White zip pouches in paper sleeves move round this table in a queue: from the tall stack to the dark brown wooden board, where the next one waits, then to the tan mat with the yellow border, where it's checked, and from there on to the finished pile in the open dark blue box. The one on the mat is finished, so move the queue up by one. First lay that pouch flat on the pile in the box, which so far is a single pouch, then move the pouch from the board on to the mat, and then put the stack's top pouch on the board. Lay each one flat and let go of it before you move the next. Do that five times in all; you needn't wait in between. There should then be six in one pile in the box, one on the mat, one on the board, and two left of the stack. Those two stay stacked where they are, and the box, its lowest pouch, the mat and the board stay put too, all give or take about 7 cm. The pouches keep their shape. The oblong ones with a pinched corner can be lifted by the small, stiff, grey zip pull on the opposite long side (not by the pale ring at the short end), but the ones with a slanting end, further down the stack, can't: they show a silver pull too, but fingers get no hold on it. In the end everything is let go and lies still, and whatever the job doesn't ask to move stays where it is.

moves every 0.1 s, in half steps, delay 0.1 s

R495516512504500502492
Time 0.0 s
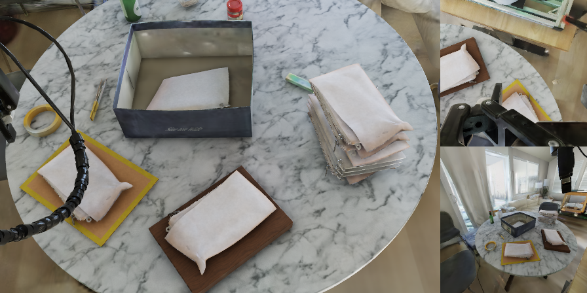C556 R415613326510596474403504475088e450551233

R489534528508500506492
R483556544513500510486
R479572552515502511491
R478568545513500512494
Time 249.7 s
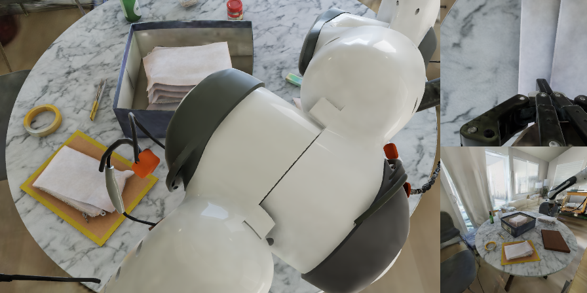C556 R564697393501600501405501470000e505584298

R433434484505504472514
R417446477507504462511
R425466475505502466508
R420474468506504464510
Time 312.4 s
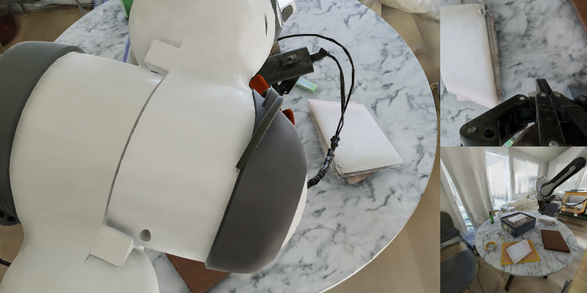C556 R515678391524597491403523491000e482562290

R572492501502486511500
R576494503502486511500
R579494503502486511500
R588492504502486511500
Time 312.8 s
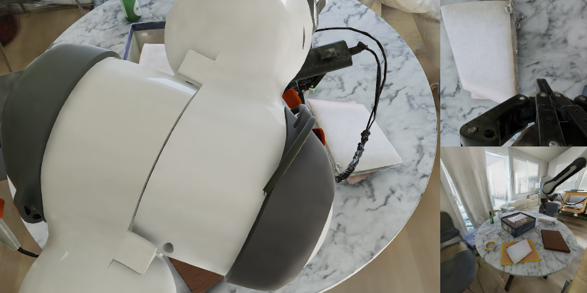C556 R526676392519598494402518488000e487564289

R572492501501488510500
R574492500499488511500
R577492500499486511500
R588488501499484511500e536530508
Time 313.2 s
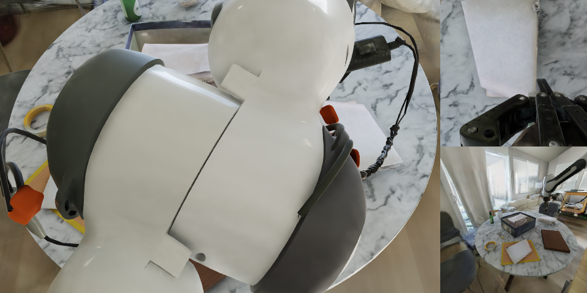C556 R538675393515599496402514485000e492567289

R572492498498486510500e529524509
R577496500499486511500
R578498502499486511500
R589498505500486513500
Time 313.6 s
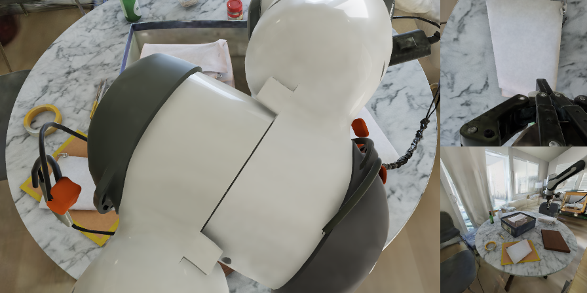C556 R550673394510599497402509481000e497571290

R574500503501488510500
R575514504501488510500
R576528503501486510500
R580536505502486511500
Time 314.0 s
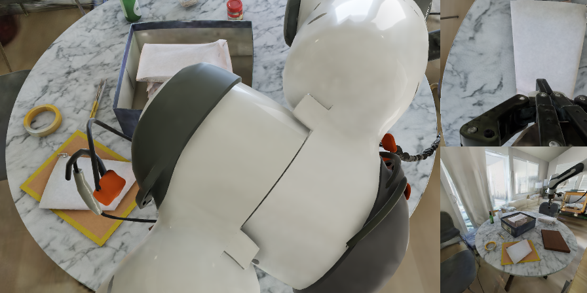C556 R561673395506600499403505478000e503578292

R569532504501488510500
R552540502501490507500
R533544501500492506500
R521542500500492503500
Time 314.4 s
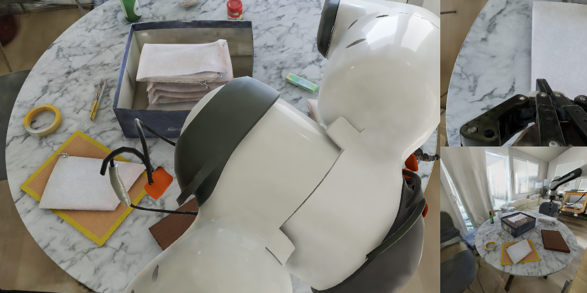C556 R570679396501600500403501475000e509586295

R517538498498492501500
R517530498499492498500
R519524497499492498500
R519520497499492496500
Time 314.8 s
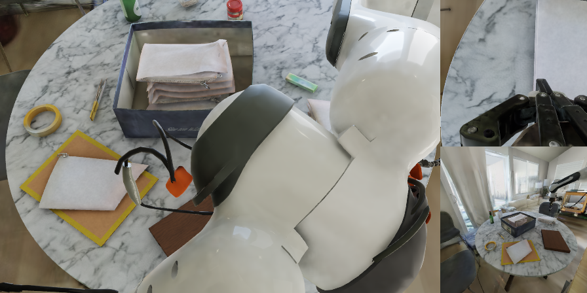C556 R571684396498600500403498474000e511590296

R520520496499492496500
R519520494499492496500
R520520496499492496500
R520516496499492496500
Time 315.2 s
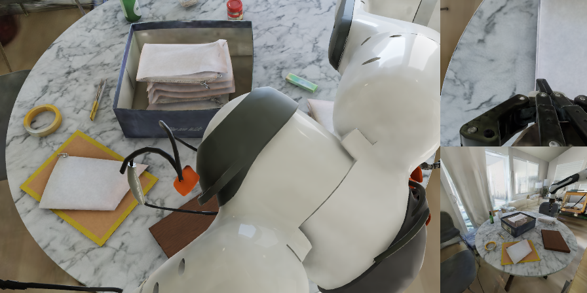C556 R571687396497600500403497474000e512592297

R519510497500494494500
R517506496500494494500
R516502497499494493500
R516500497499492493500
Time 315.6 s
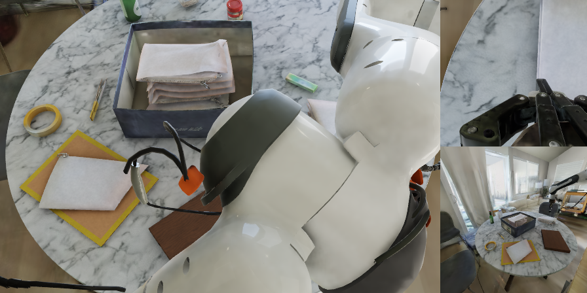C556 R572689396496600500403497474000e512593297

R515502495499492493500
R515502495499494493500
R510502494499496496500
R505500496
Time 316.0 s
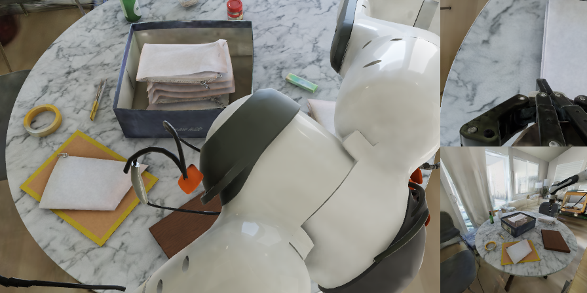C556 R573689396499600500404499472000e512593297

hold
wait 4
R499512498
R499524498
R497546500
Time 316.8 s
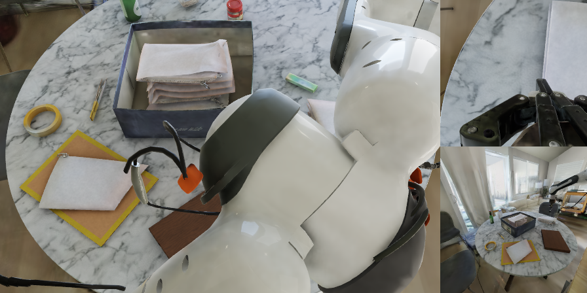C556 R574689396499600500404499471000e512593297

R496568501500498500500
R496576501
R496576501
R496560501
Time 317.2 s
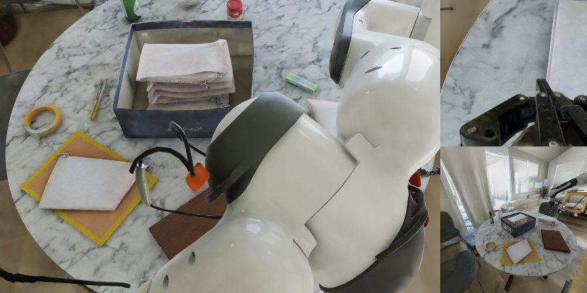C556 R574697396500600499405500470000e513596298

R497546503
R497532503
R497526503
R493520501
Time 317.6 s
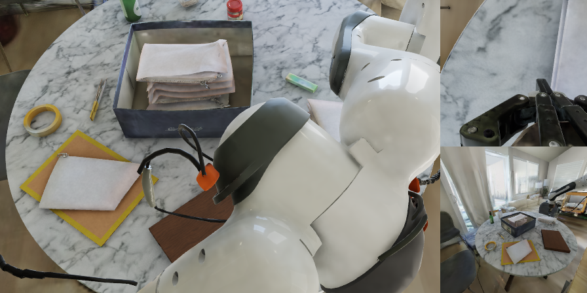C556 R574704395500600499405499469000e514599299

R490516501
R485512497
R480508496
R475506492
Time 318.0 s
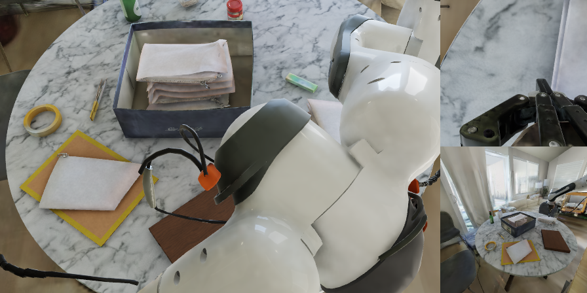C556 R573706396500600500405500469000e514600299

R471502491
R468498488
R466494485
R464492483
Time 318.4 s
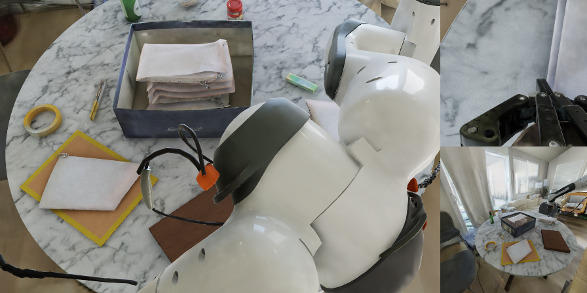C556 R570707396500600500405500468000e514599299

R463492482
R465494480
R463494479
R463494479
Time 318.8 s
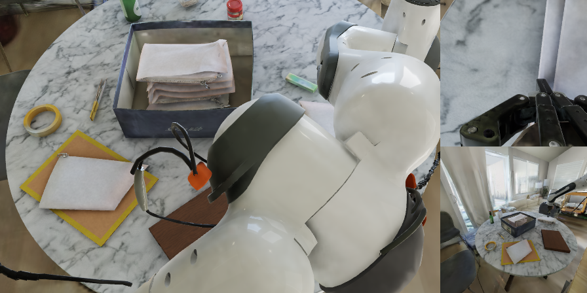C556 R567707396500600500405500468000e513596298

R460494479
R467494481
R473494484
R483486486
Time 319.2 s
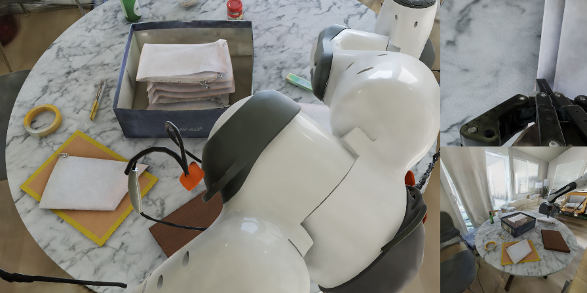C556 R564707395500600500405500468000e512594298

R488476489
R493456492
R495440494
R477428488503502495500
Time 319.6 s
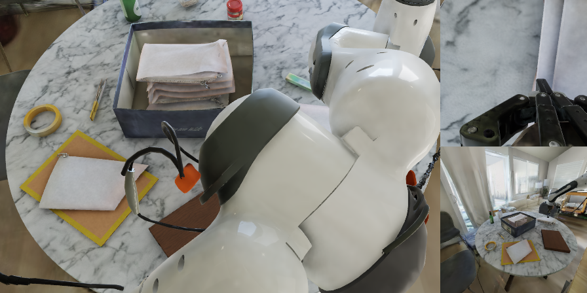C556 R564704394501600500405501469000e512591296

R457422481505500488500
R430434473509498474514e428386462
R412446465511498464511e405374460
R422464459508498469508
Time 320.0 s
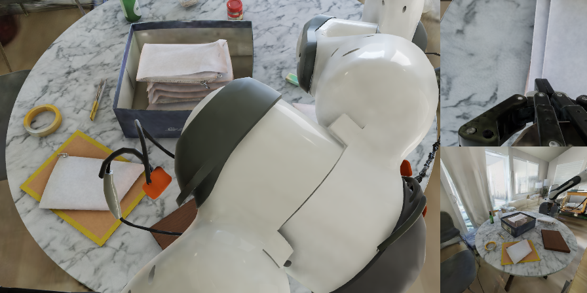C556 R560695396508599506406510468008e507583293

R419472451508500467510
R420472453511500461511
R439478463509500468508
R432478464509500468511
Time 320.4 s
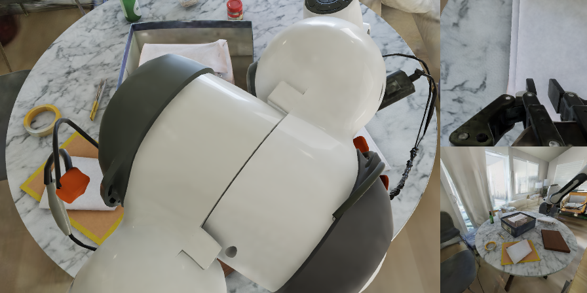C556 R548693392525596511410528467022e496571290

R437474470511500470511
R441476474512500468508
R456478483509500477500
R464480486507500481511
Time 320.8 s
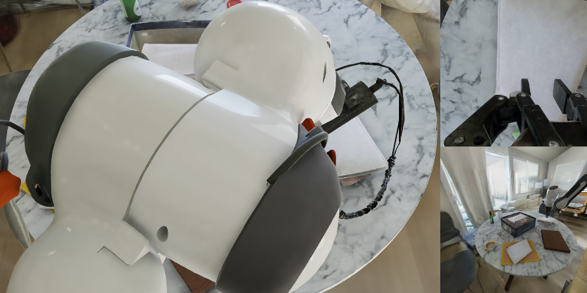C556 R539692388539591516416542467034e487564290

R471482491507500483511
R474486494507500483508
R476490497508502485500
R479490500507502486500
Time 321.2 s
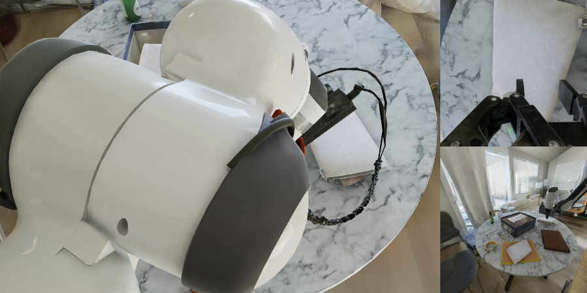C556 R534691386546587519420550467045e482562289

R482488500505502488500
R483488502505500488500
R484486500505500488500
R490486501505502488500
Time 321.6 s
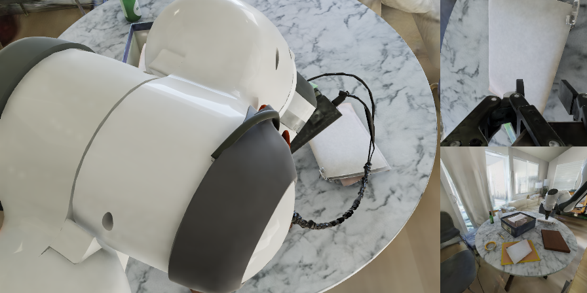C556 R531692385550584521423554467045e480561289

R497484503502502490500
R503484503502504493500
R507482505502504493500
R507484505502504493500
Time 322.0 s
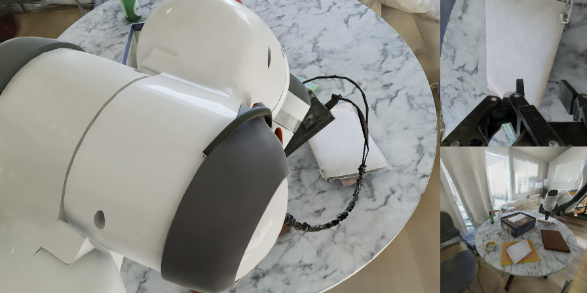C556 R529692385551583522424556468045e479560289

R507484505502504493500
R505486506500502494500
R504490505
R503494503
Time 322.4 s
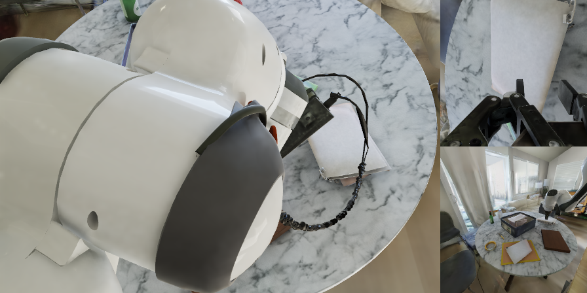C556 R529691385553582522425558469045e478560289

hold
hold
hold
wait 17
R500502503503500495500
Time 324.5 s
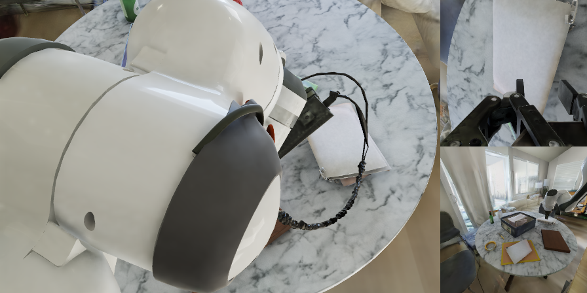C556 R530690385554581522425558469045e478560289

R500504503505500490500
R500506503509500479500
R500510500512502471500
R497514497515502466500
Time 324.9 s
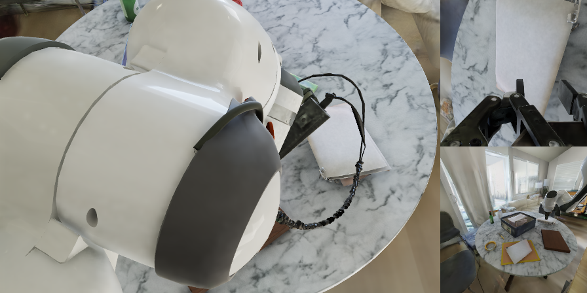C556 R530691386558577524429563470045e477560290

R493520495517502462500
R493532492517500464500
R493544492515500469500
R495550494511500480500
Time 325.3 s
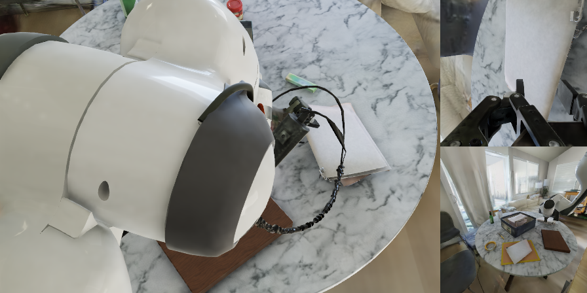C556 R530694386572563529442578475045e477563295

R498550494508500488500
R503540497505500493500
R511532501
R518520508
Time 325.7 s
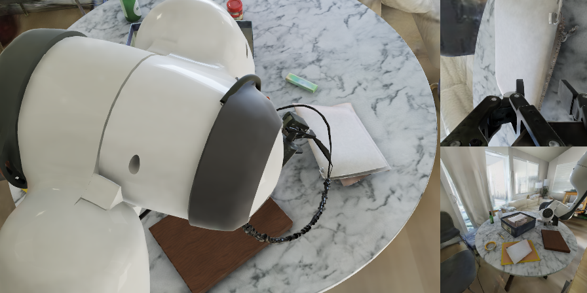C556 R529702385576557531448582477045e479567300

R522514513
R518508511
R518506511
R518504508
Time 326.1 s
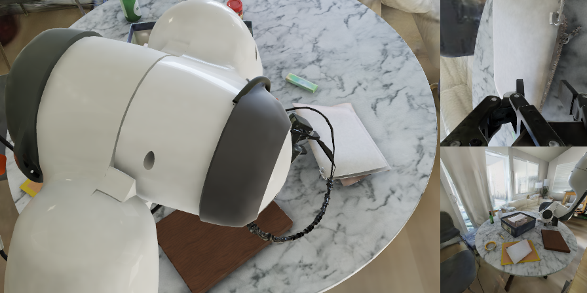C556 R532704386577557531448582477045e480569302

R518504508
R519504507
R519504507
R515504505
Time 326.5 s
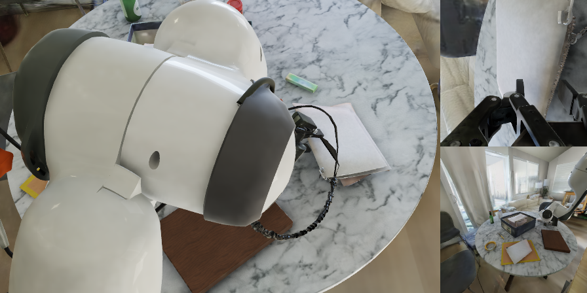C556 R534704387577556531449583478045e481570302

R508504503
R504506502
R503506500
R503504500
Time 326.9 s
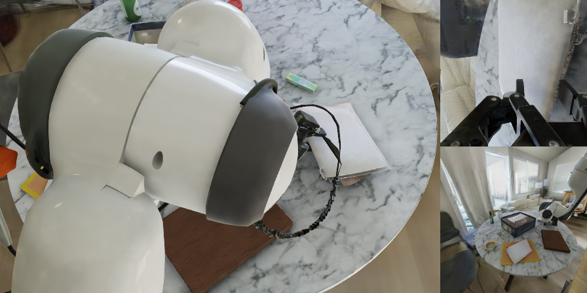C556 R535704388577555531449583478045e482570303

R503504500
R503504500
hold
hold
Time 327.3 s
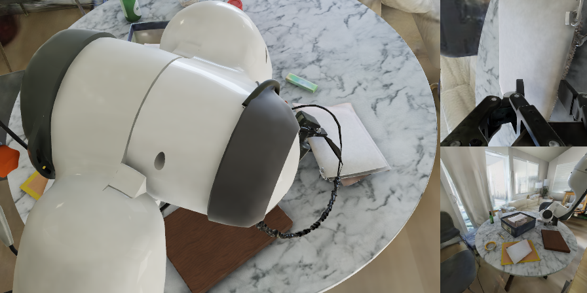C556 R536704388577555531449583478045e482570303

hold
hold
hold
hold
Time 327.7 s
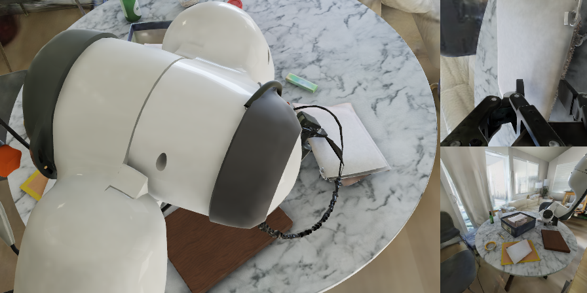C556 R536705388576556532448583478045e482570303

hold
R500498500500500500460
R500498500500500500460
R499498498500500500460
R499498498500500500469
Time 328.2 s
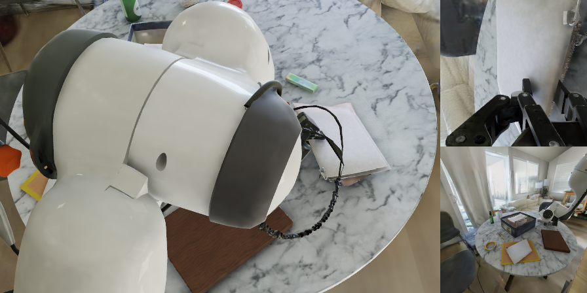C556 R536705388576556532448583478026e482570303

R499498498500500500479
R499500498500500500479
R499500498500500500479
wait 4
R499490498
R499480498
R499460498
R499440498
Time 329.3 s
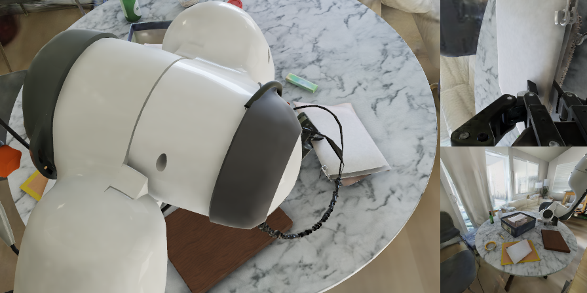C556 R536704388576556532448583479020e482570302

R499418496
R498404489497502500481
R498422483496502498482
R496448480496502498482
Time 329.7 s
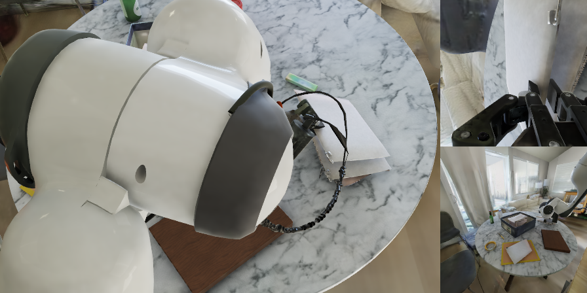C556 R536695390576556534448583480017e480566299

R496474477494502500490
R496490477494502500490
R499494480494502500490
R498492483494502500490
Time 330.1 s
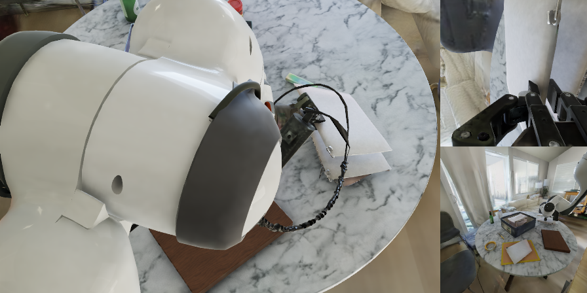C556 R536691390576556534448583480017e478564296

R500490487
R498490491
R499492496
R500496497
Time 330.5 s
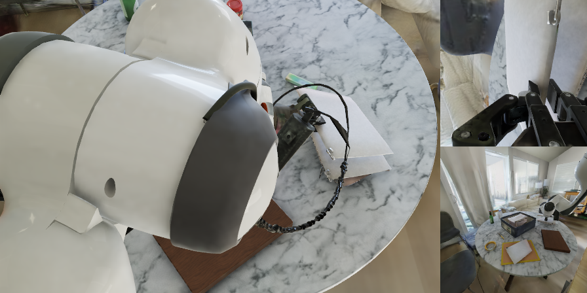C556 R535690388576556532448583478017e477563295

hold
hold
hold
R500504503
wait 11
